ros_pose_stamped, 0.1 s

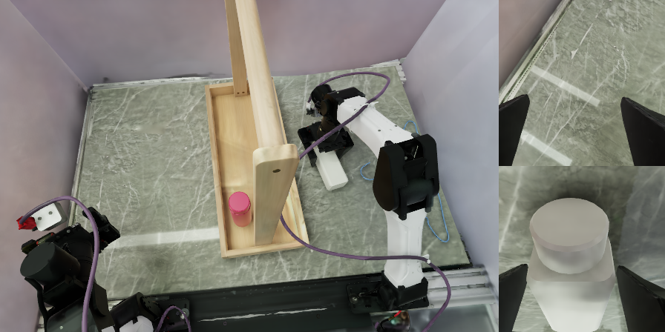R 400 -219 24, -1 0 -100, 22 -98 0, 85. L 204 414 183, 79 43 -44, 47 -88 0, 86. Camera 46 33 833, 40 -2 -92, -8 -100 -2
right_pose: {position: {x: 0.3998, y: -0.2191, z: 0.0237}, orientation: {x: 0.994, y: 0.108, z: -0.003, w: 0.002}}
right_gripper: {position: 0.0854}
left_pose: {position: {x: 0.2044, y: 0.4135, z: 0.1828}, orientation: {x: -0.821, y: -0.208, z: -0.515, w: 0.129}}
left_gripper: {position: 0.0861}

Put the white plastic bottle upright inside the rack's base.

right_pose: {position: {x: 0.3998, y: -0.2191, z: 0.0237}, orientation: {x: 0.994, y: 0.110, z: -0.003, w: 0.002}}
right_gripper: {position: 0.0462}
left_pose: {position: {x: 0.2042, y: 0.4136, z: 0.1827}, orientation: {x: -0.821, y: -0.209, z: -0.515, w: 0.129}}
